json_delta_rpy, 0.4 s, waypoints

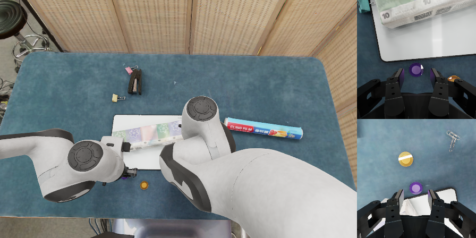R 452 -36 64, 0 0 -100, -99 15 0, 42. L 319 201 47, 1 -1 -100, 4 -100 1, 44. Camera 249 -9 839, 36 5 -93, 13 -99 0

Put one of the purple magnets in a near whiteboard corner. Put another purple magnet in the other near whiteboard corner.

{"right": {"position": {"x": 0.1, "y": -1.3, "z": -41.1}, "grip": 0.50}, "left": {"position": {"x": -4.8, "y": 1.4, "z": -24.8}, "rotation": {"roll": 0.1, "pitch": 0.5, "yaw": -0.5}}}
